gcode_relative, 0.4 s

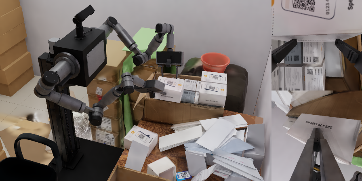R 505 0 277, 50 61 -62, -86 25 -45, 0. L 498 147 277, 15 -45 -88, -99 -6 -14, 79. Camera 872 -1473 1331, -28 78 -56, 94 34 0

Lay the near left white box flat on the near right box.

T1 G91 G1 X-12.2 Y-21.2 Z-0.1 A-0.1 B-0.1 C-1.2 S0.0
T2 G91 G1 X-9.3 Y-19.7 Z0.3 A0.1 B-0.2 C-1.1 S79.9
